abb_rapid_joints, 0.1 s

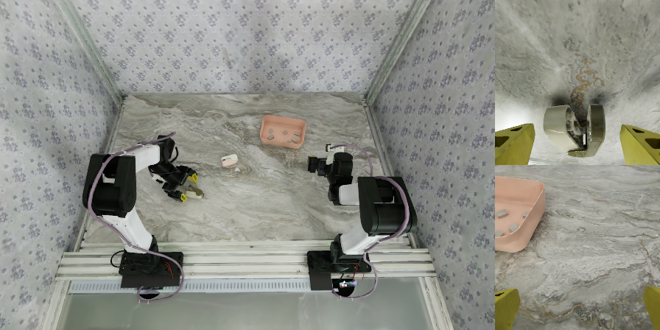R joints -1 90 20 40 0 0, 370 -310 65, 87 -1 -49, -1 -100 2, 93. L joints -7 102 56 -48 26 -69, 260 206 27, -12 -43 -90, 91 -41 8, 62. Camera -172 -6 948, 50 0 -86, -1 -100 0
T_ROB_R: MoveAbsJ [-0.9,89.6,20.2,39.9,0.2,-0.1], vmax, fine, tool0;
T_ROB_R: g_MoveTo 93.0;
T_ROB_L: MoveAbsJ [-6.7,102.0,55.5,-48.2,26.3,-68.7], vmax, fine, tool0;
T_ROB_L: g_MoveTo 62.3;

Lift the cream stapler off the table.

T_ROB_L: MoveAbsJ [-7.7,102.5,53.4,-44.9,26.5,-69.2], vmax, fine, tool0;
T_ROB_L: g_MoveTo 57.8;
